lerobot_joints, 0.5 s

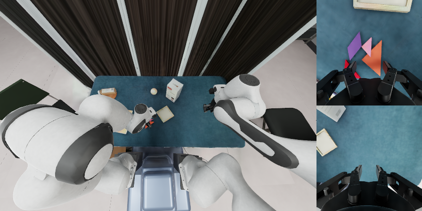R joints -144 41 131 -153 -34 119 -35, 358 -336 244, 0 0 -100, 6 -100 0, 36. L joints -14 8 -8 -165 10 172 -27, 312 107 25, 0 0 -100, -77 -64 0, 66. Camera 104 2 879, 40 1 -92, 3 -100 0
{"right_j1.pos": -143.8, "right_j2.pos": 41.0, "right_j3.pos": 131.4, "right_j4.pos": -153.2, "right_j5.pos": -33.9, "right_j6.pos": 118.8, "right_j7.pos": -35.3, "right_grip.pos": 43, "left_j1.pos": -14.2, "left_j2.pos": 7.9, "left_j3.pos": -7.6, "left_j4.pos": -164.6, "left_j5.pos": 10.5, "left_j6.pos": 172.1, "left_j7.pos": -26.7, "left_grip.pos": 77}

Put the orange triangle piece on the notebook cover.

{"right_j1.pos": -143.8, "right_j2.pos": 41.0, "right_j3.pos": 131.4, "right_j4.pos": -153.2, "right_j5.pos": -33.9, "right_j6.pos": 118.8, "right_j7.pos": -35.3, "right_grip.pos": 43, "left_j1.pos": -15.6, "left_j2.pos": 10.4, "left_j3.pos": -6.9, "left_j4.pos": -163.7, "left_j5.pos": 10.4, "left_j6.pos": 174.1, "left_j7.pos": -27.4, "left_grip.pos": 77}
